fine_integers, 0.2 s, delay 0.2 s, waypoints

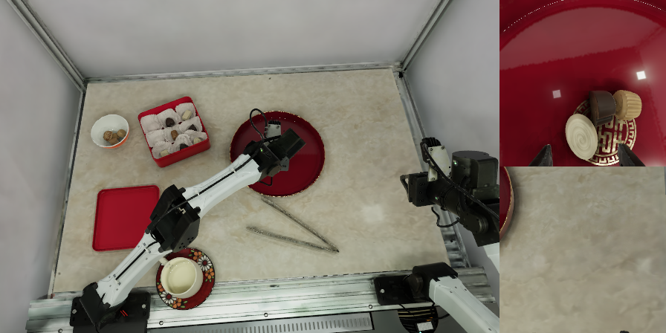R 245 -377 207, 62 6 -78, 9 -100 -1, 44. L 410 -55 37, 53 -11 -84, -16 -99 3, 47. Camera -10 37 927, 40 -2 -92, -6 -100 0
24479,-37722,20715,-29273,-1266,-10246,4360,40969,-5501,3666,29382,-2288,8614,4685

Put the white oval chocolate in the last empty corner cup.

24442,-37717,20621,-29258,-1319,-10309,4363,41597,-5533,1996,29578,-2331,8813,4144
